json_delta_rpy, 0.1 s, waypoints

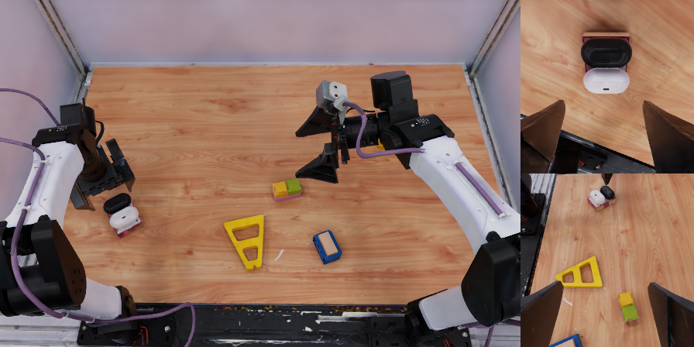R 284 -54 264, 0 97 -26, 100 0 -2, 91. L 264 361 119, 23 17 -96, 55 -83 -1, 80. Camera -160 -5 943, 50 3 -86, 2 -100 -3

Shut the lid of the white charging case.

{"done": true}
